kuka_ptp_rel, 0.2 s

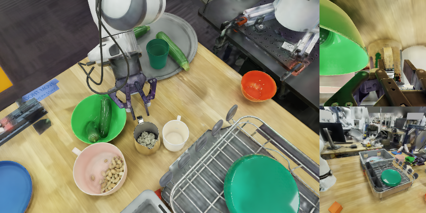R joints -48 52 34 -106 34 143 -124, 630 -49 71, 23 67 -70, -94 35 2, 36. Camera 746 182 626, -28 -35 -90, -78 62 0

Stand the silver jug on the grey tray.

PTP_REL {A1 -0.02, A2 0.03, A3 0.06, A4 -0.11, A5 0.18, A6 0.25, A7 -0.15}
GRIP(0.0)
